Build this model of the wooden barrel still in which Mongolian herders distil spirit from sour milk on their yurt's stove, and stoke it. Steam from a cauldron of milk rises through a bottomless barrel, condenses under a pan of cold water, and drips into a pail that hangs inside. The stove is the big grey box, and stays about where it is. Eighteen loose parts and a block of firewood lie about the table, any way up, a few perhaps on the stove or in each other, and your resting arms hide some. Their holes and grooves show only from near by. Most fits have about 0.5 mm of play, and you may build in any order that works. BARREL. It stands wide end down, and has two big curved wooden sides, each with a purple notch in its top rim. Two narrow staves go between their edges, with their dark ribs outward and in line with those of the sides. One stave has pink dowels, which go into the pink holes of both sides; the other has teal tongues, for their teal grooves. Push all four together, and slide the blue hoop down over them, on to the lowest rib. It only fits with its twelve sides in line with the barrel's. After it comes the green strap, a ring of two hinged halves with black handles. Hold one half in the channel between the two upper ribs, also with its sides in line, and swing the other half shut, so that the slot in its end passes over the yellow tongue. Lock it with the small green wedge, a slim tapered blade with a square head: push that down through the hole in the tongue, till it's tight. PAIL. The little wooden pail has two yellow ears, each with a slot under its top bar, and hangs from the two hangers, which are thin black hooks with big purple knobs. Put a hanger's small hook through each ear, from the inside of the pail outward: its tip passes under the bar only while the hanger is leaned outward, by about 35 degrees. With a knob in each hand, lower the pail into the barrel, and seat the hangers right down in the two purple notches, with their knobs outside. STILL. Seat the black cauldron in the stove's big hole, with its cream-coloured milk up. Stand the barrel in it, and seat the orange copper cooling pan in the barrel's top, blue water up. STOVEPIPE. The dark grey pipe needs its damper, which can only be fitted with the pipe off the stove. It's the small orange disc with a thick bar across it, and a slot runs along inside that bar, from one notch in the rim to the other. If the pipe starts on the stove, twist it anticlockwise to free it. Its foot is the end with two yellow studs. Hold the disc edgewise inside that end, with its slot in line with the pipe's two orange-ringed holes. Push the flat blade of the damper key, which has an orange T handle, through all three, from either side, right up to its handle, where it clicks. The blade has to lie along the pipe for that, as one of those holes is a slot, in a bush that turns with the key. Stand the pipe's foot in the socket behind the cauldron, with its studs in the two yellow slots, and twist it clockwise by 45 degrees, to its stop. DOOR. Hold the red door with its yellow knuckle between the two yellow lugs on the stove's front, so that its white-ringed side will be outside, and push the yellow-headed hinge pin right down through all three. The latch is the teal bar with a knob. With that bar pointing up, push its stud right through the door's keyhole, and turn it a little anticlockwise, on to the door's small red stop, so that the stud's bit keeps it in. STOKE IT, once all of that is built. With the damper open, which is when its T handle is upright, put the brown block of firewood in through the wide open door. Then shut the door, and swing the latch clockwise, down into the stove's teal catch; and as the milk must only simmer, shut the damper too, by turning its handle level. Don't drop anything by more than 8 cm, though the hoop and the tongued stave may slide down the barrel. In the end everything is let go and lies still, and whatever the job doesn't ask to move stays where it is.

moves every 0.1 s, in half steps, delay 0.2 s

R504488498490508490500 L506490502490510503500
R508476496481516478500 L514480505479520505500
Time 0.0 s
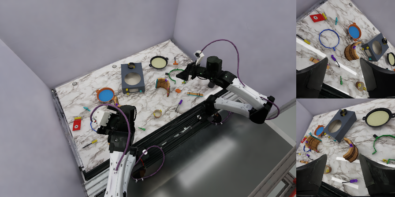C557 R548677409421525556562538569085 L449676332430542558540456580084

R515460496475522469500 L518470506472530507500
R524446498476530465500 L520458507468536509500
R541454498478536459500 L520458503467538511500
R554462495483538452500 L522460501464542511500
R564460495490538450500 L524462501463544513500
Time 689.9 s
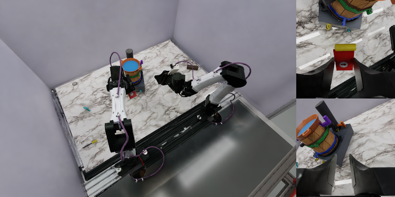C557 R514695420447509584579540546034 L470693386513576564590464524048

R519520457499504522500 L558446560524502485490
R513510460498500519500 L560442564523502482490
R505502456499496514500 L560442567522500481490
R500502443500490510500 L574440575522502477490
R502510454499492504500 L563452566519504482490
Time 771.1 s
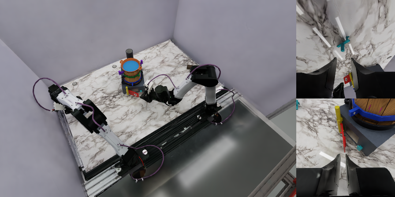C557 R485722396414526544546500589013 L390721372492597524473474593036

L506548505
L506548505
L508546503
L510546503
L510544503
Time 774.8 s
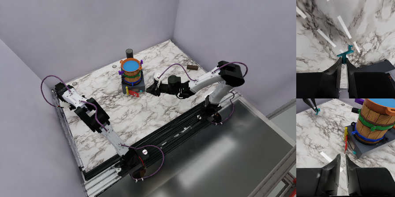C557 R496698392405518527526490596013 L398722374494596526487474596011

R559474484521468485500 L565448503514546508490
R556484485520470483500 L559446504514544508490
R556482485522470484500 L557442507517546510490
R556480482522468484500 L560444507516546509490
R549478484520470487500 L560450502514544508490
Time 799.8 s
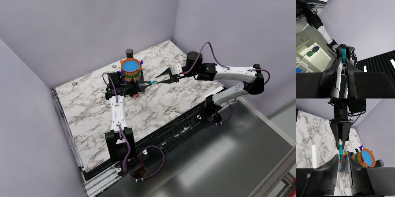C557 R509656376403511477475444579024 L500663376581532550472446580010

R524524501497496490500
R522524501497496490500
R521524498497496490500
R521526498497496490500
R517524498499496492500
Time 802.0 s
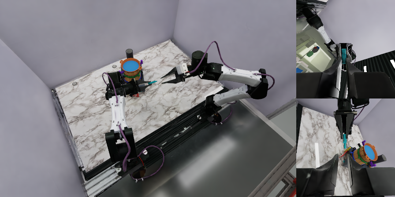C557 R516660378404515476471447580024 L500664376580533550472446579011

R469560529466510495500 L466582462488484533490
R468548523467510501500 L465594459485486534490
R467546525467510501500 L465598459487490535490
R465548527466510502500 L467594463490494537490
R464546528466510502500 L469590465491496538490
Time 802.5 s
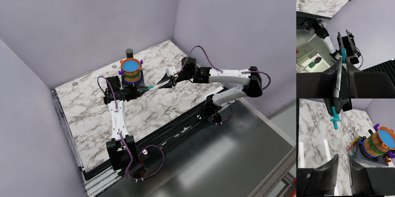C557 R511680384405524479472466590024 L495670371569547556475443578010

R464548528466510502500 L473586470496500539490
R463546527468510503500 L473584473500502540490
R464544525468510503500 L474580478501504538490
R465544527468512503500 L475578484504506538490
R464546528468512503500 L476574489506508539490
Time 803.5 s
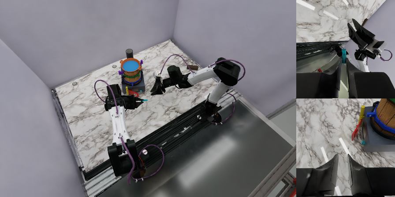C557 R502713395407531483485508599024 L488691365545569557502436576011

R456540532469514505500 L486552509519516539490
R451530536472514507500 L484550511518516536490
R455498531483510512500 L485554514520518540490
R461470523492506517500 L482556517522520544490
R468452516500502520500 L482560521526522549490
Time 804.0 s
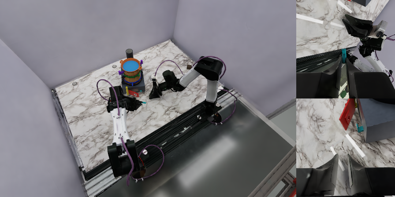C557 R499731399408537485496529596024 L486697366537571560520431569011

R468450513501500518500 L481558526527524550490
R470456513502500517500 L480556530530524550490
R473460513502500514500 L481554533530524550490
R479466512503502512500 L479552535529522551490
R488480506502502507500 L481548536529522551490
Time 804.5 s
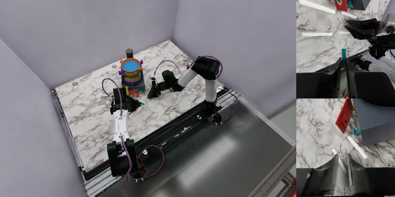C557 R496729401407533485496531595024 L484705369528570566546430555011

R496492502 L481542536529522551490
L481540536531520553490
L479536535531520553490
L479534535531518553490
L479530535531518553490
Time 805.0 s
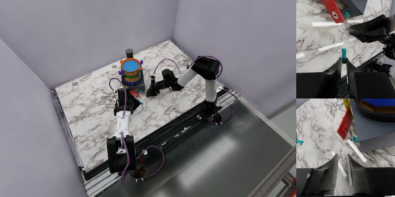C557 R494726402405529486495530595024 L483711374520565573570438536011

L479526535532516554490
L482524531531516555490
L480518530531514555490
L480512527531512555490
L478508526531510555490
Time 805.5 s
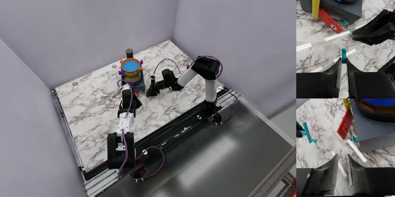C557 R494726402405529486495530595024 L482714379513557581588456518011

L479504522531508555490
L479502522533506557490
L478502519533504557490
L478500519534500555490
L476502522535494553490
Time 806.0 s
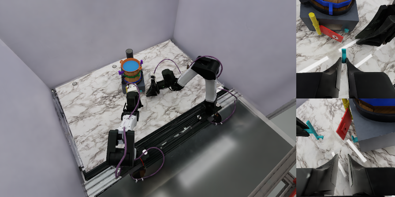C557 R494726402405529487496530595024 L481715383505546589598481504011

L477502525539490551490
L478506523532484534490
L477504518527482517490
L478492516522482504490
L482494511520482497490
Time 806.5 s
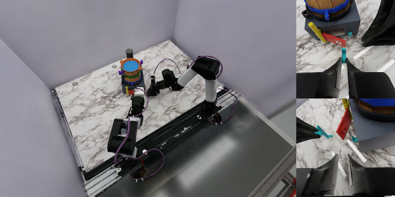C557 R494726402405529487496530595024 L480720387496534594600507502011

L486504505514484495490
L490512503510484493490
L492514501510486490490
L491508498509488492490
L491502496508490493490
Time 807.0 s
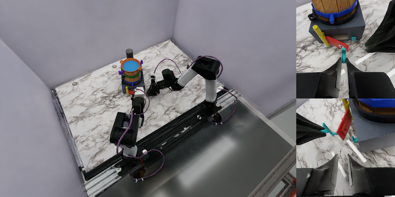C557 R494726402405529487496530595024 L479721390489528595599507509011

L492496494508492496490
L492498494507494498490
L493498492507494498490
L493500492505494496490
L494504491504496498490
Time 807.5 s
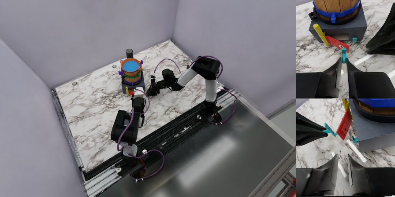C557 R494726402405529487496530595024 L479721391487527596599504512011

L496508492
L498506496
hold
hold
hold
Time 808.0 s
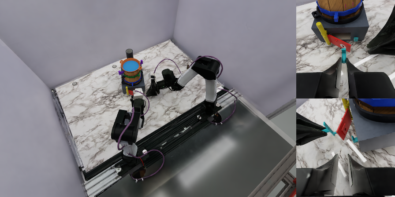C557 R494726402405529487496530595024 L478722390485525596599503514011

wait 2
L499502504
L499502512
L497502518
L498498523
L499490532
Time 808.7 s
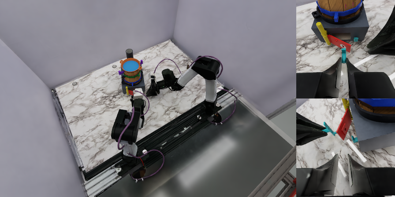C557 R494726402405529487496530595024 L478722390485525596599503514011

L500482537
L497482540506500499490
L495484536
L494484538
L494482538
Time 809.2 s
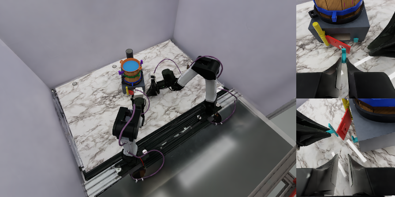C557 R494726402405529487496530595024 L478724392485526595599503514011

L494482538506500499490
L494486535
L496488529
L495486531
L495482534507502498490
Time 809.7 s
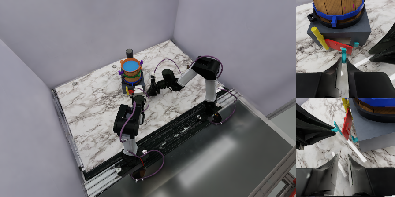C557 R494726402405529487496530595024 L477724396484526595599503515010

L496482532507502498490
L497482528506502499490
L498478523506502499490
L499476522507502498490
L499478522507502498490
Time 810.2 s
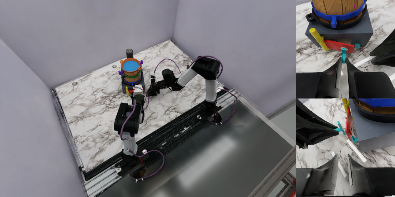C557 R494726402405529487496530595024 L477724398484526595599503516010

L497480520
L498482519
L500490510
hold
hold
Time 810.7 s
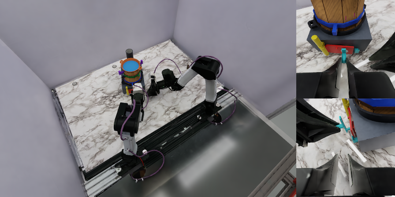C557 R494726402405529487496530595024 L477722400485523596599502515011

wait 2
L499502502
L498502503
L496502505
L496502505
L496502505
L499502504
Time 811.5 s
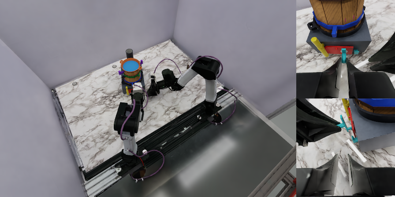C557 R494726402405529487496530595024 L477721401485523596599501515011

L498504506
L498504506
L498502506
L499502504
hold
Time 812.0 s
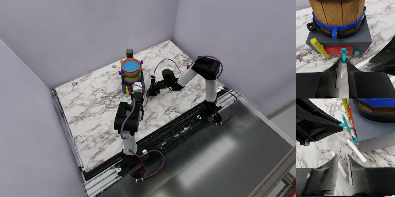C557 R494726402405529487496530595024 L476722402485523596599501515010

hold
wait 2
L498500503
L498500506
L497502508
L498502509
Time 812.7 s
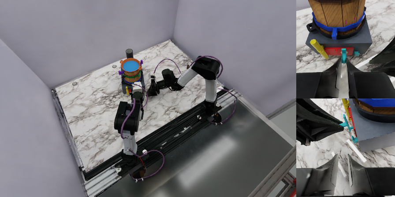C557 R494726402405529487496530595024 L476722403485523596599501515011

L500502507
L498500506
L498500506
L500500507
L498500509
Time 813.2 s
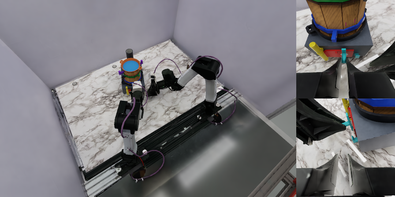C557 R494726402405529487496530595024 L476722404485523596599501515011

L500500507
L499502504
L499500504
L499500504
L499500504
L499500504
L499500504
L499500504
L499500504
L499500504
L499500504
L499500504
L499500504
L499500504
L498500503500500493490
L496500502501498486490
L493500502501498478490
L494498501503498472490
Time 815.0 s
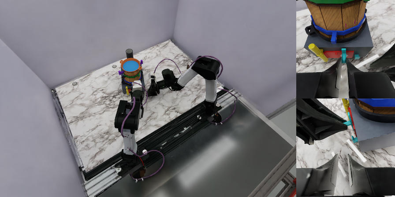C557 R494726402405529487496530595024 L476722405485523596599501515010

L493500500504498471490
L493500500503498470490
L492500497504500468490
L492502497504500468490
L494502495504500468490
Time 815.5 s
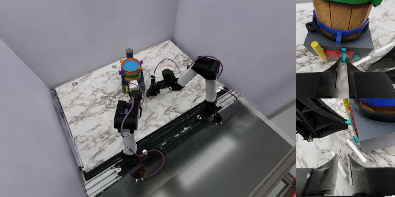C557 R494726402405529487496530595024 L475722406488524596598487516010

L495502494504498468490
L495502494505498469490
L495502494507498468490
L495504494505498469490
L495504494507498470490
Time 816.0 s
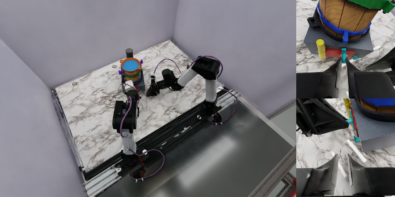C557 R494726402405529487496530595024 L474722406493524597594470515010

L495504494507498470490
L496504492507498470490
L498502493505498479490
L500502493505498486490
L500500493503498492490
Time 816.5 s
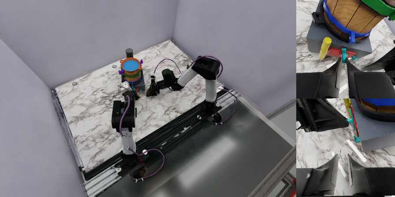C557 R494726402405529487496530595024 L473722406496523597588455514010

L500500493504498495490
L500500493
L500502493
L500502493
L499500494
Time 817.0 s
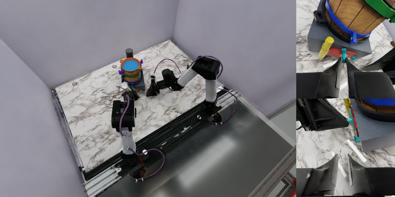C557 R494726402405529487496530595024 L473722406497523597586451514010

L499500494
L499500494
L499500494
L499500494
L499500494
L499502494502502497491
L499502494501506496491
L500502493501510496491
L500502490501514498491
L501500488500516500491
L501500488502518501491
L502500487500520503491
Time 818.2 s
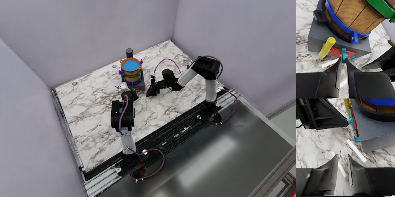C557 R494726402405529487496530595024 L472722406502523597585449510010

L501502486502524504491
L501502486501528506491
L502502484501530506491
L502502484501530508491
L502502484501530508491
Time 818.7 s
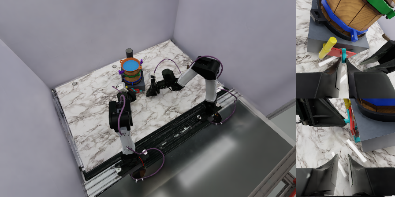C557 R494726402405529487496530595024 L472722404515522596584447499010

L501502486501530508491
L501502486501532508491
L499502484502532507491
L499502484502530507491
L499502484502530507491
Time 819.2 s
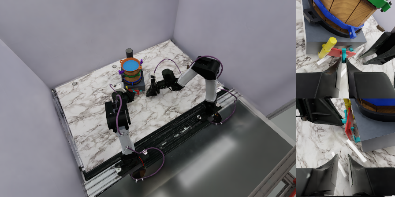C557 R494726402405529487496530595024 L472722402531522592583447485010

L499502484502530507491
L496502485502530507491
L496502485502530507491
L496502485502530507491
L496502485502530507491
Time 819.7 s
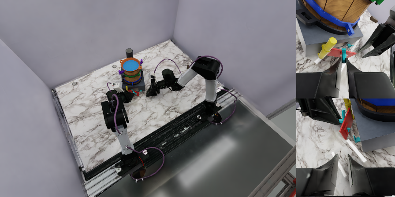C557 R494726402405529487496530595024 L471722400547522586579446470010

L497502488502522507514
L500502490504514508510
L500502493504508508508
L506506489502506504500
L508506489499506502500
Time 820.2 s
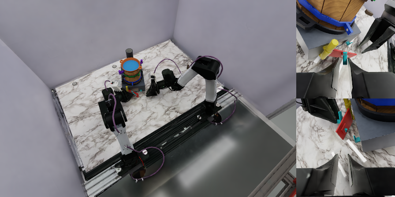C557 R494726402405529487496530595024 L469722400557521580576448460020

L508506489
L503504482
L497502478
L490498473
L487494468
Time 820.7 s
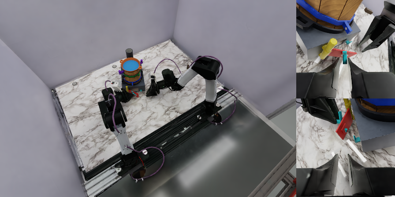C557 R494726402405529487496530595024 L469722399558522578575449458020

L487490463
L489488462
L493488462
L498492466
L499494467
